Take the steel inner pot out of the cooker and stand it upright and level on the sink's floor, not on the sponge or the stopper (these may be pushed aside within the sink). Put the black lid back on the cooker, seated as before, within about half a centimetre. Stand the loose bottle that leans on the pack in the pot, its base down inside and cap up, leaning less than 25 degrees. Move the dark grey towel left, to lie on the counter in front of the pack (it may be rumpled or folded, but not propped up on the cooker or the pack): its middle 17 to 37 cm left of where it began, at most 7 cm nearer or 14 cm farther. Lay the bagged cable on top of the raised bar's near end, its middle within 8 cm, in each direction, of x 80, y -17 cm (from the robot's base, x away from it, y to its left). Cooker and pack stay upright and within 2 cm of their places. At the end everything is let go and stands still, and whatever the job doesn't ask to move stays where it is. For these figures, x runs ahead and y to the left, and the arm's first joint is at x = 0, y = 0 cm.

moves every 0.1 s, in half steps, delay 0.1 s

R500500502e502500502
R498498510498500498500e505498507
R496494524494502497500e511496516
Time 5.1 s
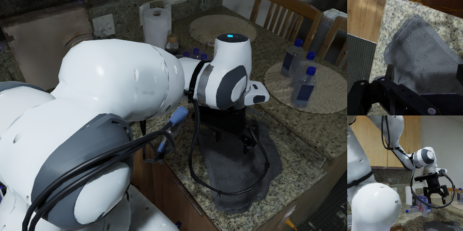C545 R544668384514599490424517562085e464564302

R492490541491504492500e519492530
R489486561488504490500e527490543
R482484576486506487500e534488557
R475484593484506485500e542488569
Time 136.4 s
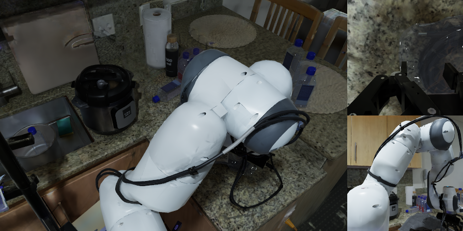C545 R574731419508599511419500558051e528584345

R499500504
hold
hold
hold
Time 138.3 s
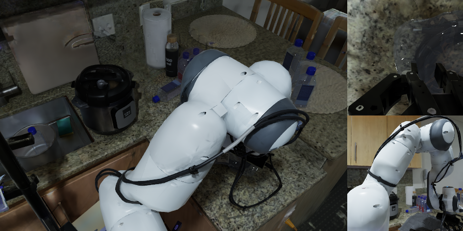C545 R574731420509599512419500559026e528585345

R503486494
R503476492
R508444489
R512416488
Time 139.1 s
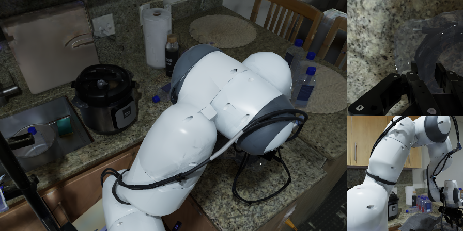C545 R579718417510599510421502561026e523578339

R565390512504516503490
R589400526504522503490
R597418538506522503490
R596434542507522505490
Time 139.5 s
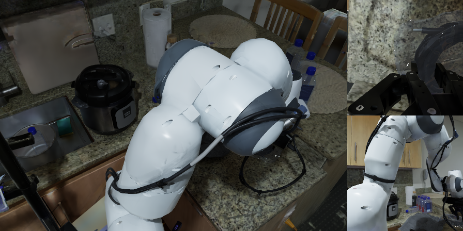C545 R591700416513599508428504569026e518574335

R594450543507522507490
R568474541507516507490
R571484545509514508490
R577490546509514508490
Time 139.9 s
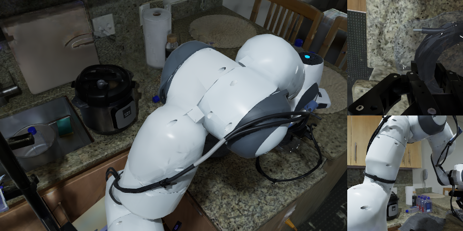C545 R602693417515599507434505575026e520575335

R589488547507516507490
R571492543507512507490
R577496545507510507490
R584500544507510507490
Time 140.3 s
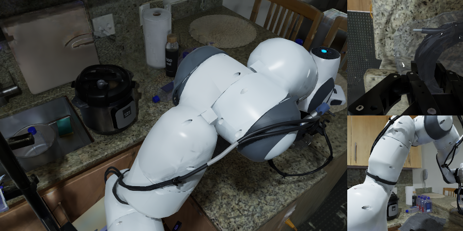C545 R613690419515599506441504580026e526579337

R596502544507510505490
R580504541505508505490
R584510540505506505490
R588512540505506505490
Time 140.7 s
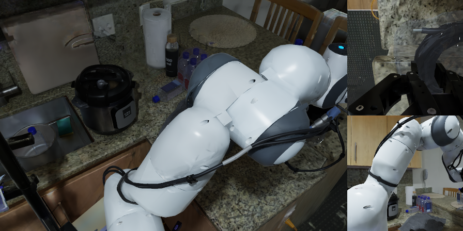C545 R623688420514599506445503583026e531584339

R601512539506506503490
R587512536506504503490
R591518535506504503490
R593522535504504503490
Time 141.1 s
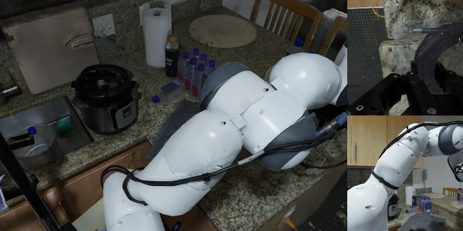C545 R634688422514599506448502586026e537592342

R596522534504504503490
R581536533
R566546530506502503490
R550552527
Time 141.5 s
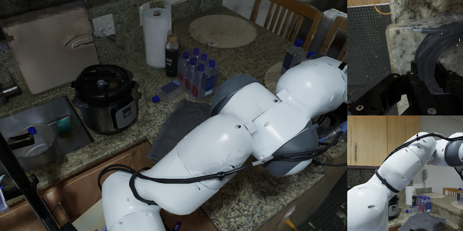C545 R646690423514599505452502588026e543603346

R535552523
R525544521
R517538517
R514532515504496501490
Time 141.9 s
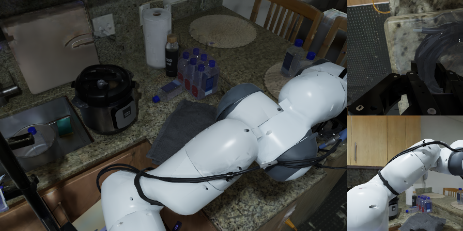C545 R649696425514599505453502588026e546609348

R512530514504496501490
R512530512504496501490
R512530514504496501490
R512526514504496499490
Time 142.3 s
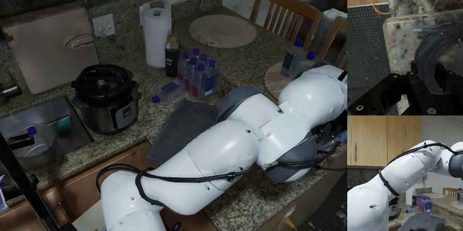C545 R649699425513599505453502588026e547611349

R514520515506496499490
R514516515506496499490
R514514515506496499490
R514514515506496499490
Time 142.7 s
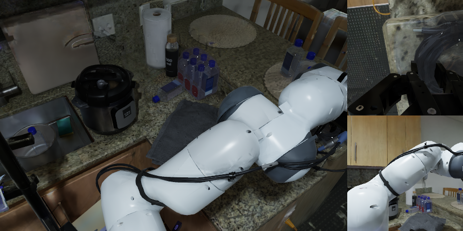C545 R649700425513599504453502588026e547611349

R514514515506496499490
R512514514506496499490
R508510512504496501490
R502506511
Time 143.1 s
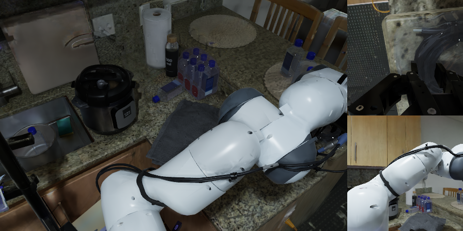C545 R650701425514599506452502588026e548613349

R499500508
R495496505
R493494503
R494496501
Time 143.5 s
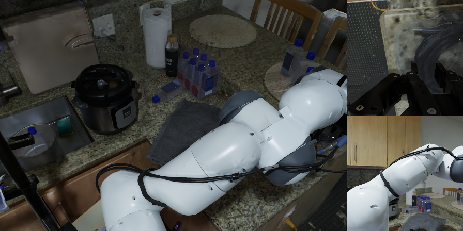C545 R651702427514599507451501587026e548615350

R492498499
R492500497
R493500495
R495500495
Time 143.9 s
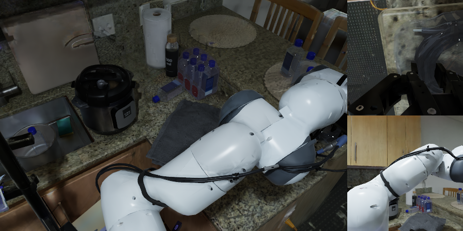C545 R651701427514599507451501587026e548615350

R495500495
R497498495
R499498496
R498498498
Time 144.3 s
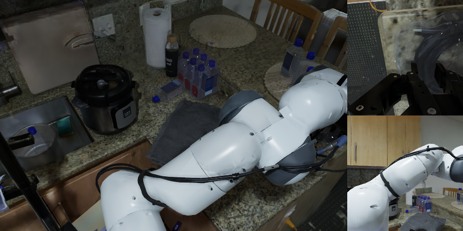C545 R651702427513599507451500587026e548615350

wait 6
R500496502500498498528
R499494504500498498529
R499494504500498498529
R500498502500498498521
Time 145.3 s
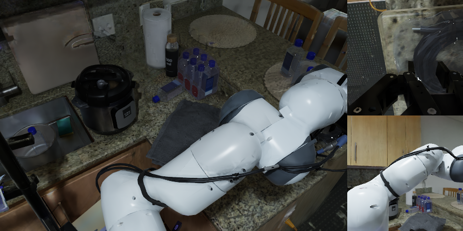C545 R651701427513599508451500587042e548614350

R500490500500498498512
R498482498500500498505
R496450497
R493422495
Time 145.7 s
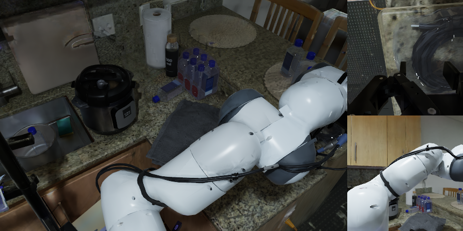C545 R651698428514599508450500587055e547612349

R477402484498500502508
R462390475498500502508
R440394461498500502518
R422404447498500502512
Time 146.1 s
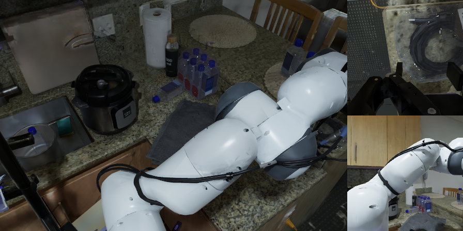C545 R649684427515599509450500587064e545606348

R417422440498500502517
R419436441498500502509
R436458450498500500510
R452474463
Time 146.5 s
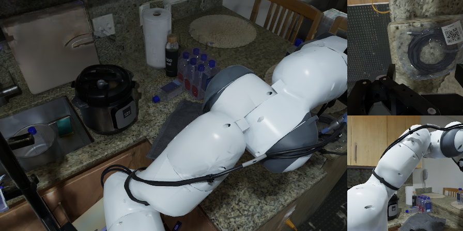C545 R640670421513599508450499587082e538592342

R472492477
R486502489
R497506495
R504506501
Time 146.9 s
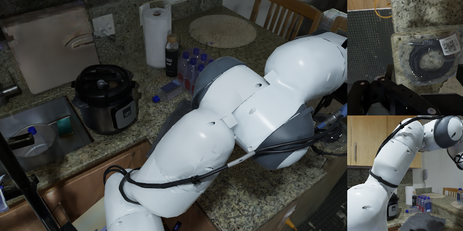C545 R634668417513599507450501587085e533585338

R506504501
R504500501
R504496503
R502496502
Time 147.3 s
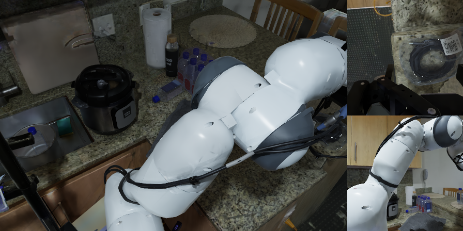C545 R635669417514599508450500587085e532585338

R502496502
hold
hold
hold
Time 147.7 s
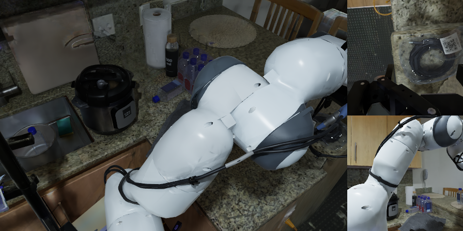C545 R635668417514599508450500587085e532585338

hold
hold
hold
hold
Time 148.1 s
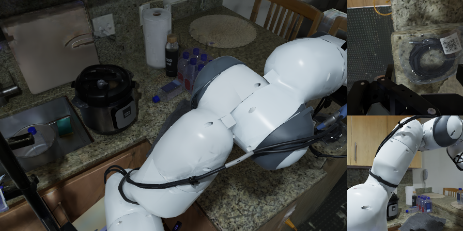C545 R635668417514599508450500587085e532585338

hold
hold
hold
hold
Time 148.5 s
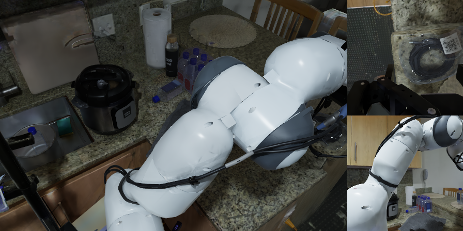C545 R635668417514599508450500587085e532585338

hold
hold
hold
hold
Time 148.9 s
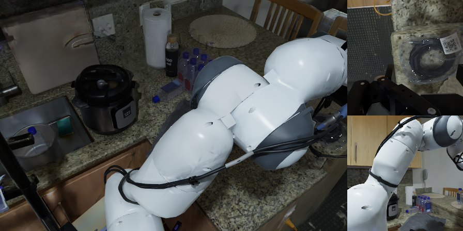C545 R635668417514599508450500587085e532585338

done
